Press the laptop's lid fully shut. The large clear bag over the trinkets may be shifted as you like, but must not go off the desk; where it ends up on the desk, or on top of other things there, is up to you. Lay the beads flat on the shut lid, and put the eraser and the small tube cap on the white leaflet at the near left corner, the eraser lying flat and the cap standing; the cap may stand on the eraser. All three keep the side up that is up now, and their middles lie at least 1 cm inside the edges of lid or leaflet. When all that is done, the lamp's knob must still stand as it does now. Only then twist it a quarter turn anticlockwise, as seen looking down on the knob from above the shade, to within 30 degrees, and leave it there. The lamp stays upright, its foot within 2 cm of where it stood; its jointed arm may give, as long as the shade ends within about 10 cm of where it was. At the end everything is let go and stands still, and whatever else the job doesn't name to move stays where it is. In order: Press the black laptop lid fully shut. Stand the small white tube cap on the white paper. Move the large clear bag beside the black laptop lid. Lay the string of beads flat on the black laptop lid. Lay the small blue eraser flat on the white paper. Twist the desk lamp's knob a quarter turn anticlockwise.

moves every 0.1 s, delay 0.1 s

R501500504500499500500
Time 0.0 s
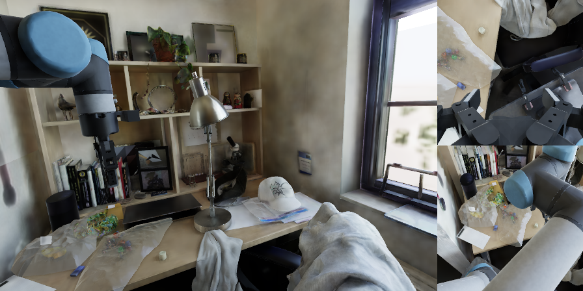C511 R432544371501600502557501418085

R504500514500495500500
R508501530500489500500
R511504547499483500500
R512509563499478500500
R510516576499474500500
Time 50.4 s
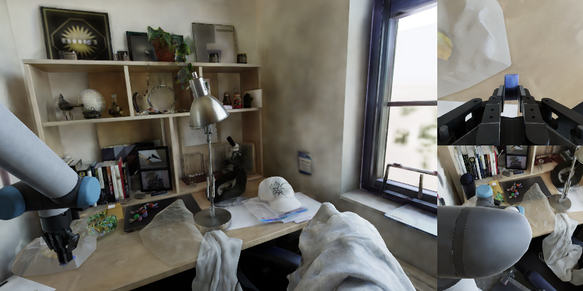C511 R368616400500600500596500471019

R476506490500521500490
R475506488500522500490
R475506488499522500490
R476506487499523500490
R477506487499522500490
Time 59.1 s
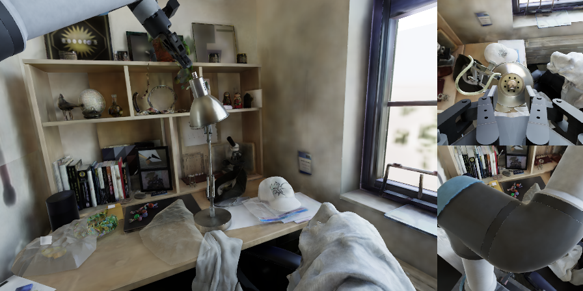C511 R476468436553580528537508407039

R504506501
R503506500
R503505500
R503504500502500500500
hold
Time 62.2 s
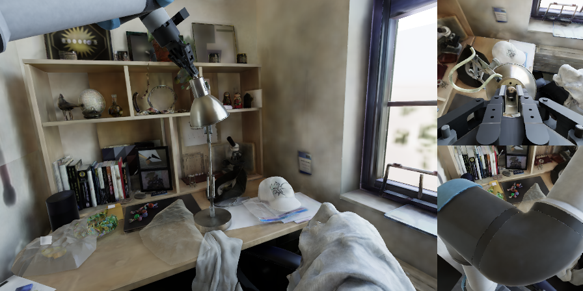C511 R480474438549579537560501420014

R500500499494479496490
R500500499494479496490
R500500499495479496490
R500500499495479496490
R500500499495479496490
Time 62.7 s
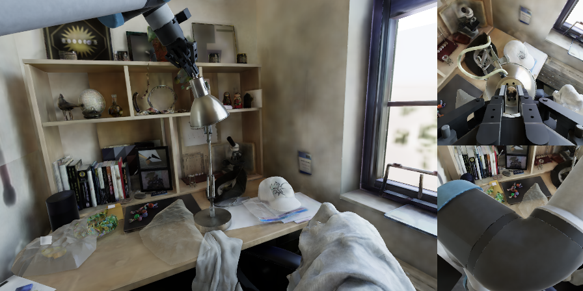C511 R480474438540580545583490445014

R500500499494479496490
R499499499494478496490
R500499499495478496490
R500499499495479496490
R500499499495479496490
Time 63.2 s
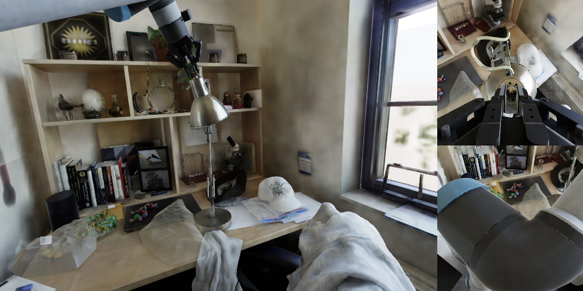C511 R480474438529581550595481477014

R500499500494479496490
R500499500495479496490
R501499500495479496490
R500499500495479496490
R501499500495479496490
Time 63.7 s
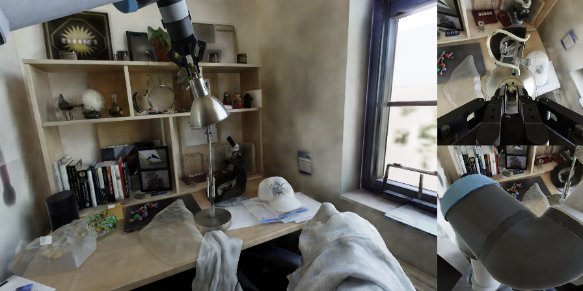C511 R480474438517584551596474511014

R500499501495479495490
R501499500497486497490
R500499501499494499490
hold
hold
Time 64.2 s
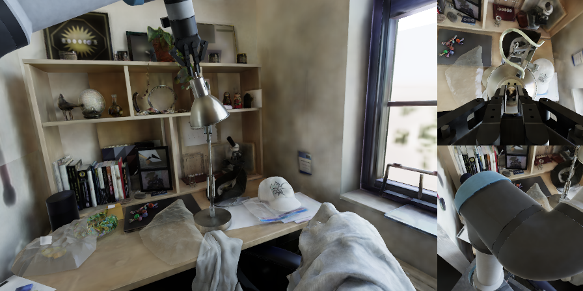C511 R480474438509586549590471533014

hold
R500498500500500499526
R499498499500500499526
R497483491500500499540
R495468482500500500537
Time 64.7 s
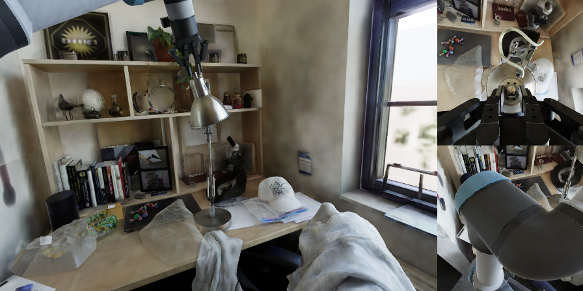C511 R480474437510586549590471533028

R495457476500500500526
R495458476500500500514
R497474486
R499490494
hold
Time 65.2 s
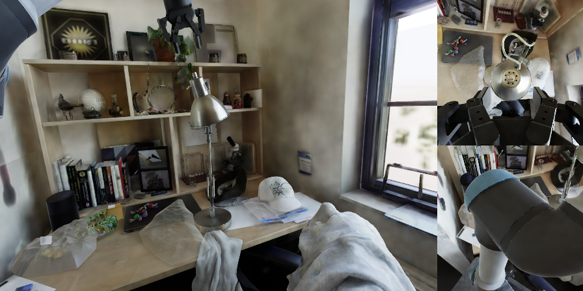C511 R478458429510586549590470533060

hold
hold
hold
hold
hold
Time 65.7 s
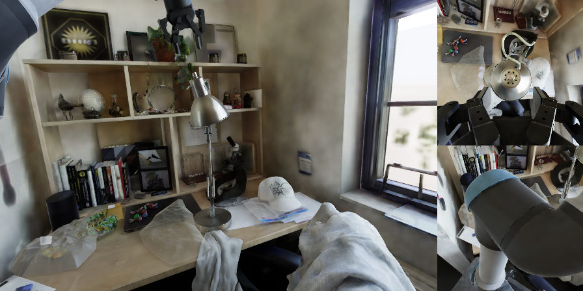C511 R479459429510586549590471533060

hold
hold
hold
hold
hold
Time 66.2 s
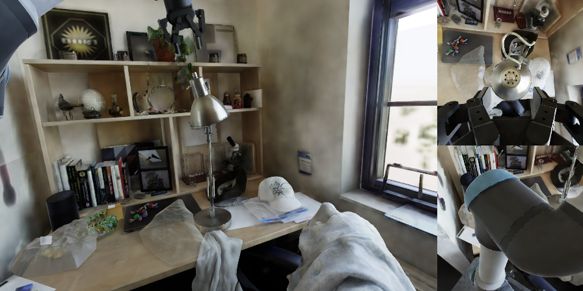C511 R479459429510586549590471533060

hold
hold
hold
hold
hold
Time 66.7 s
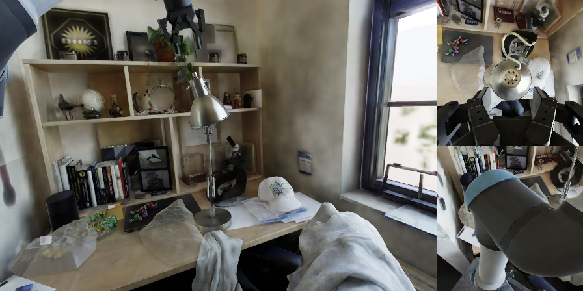C511 R479459429510586549590471533060

done
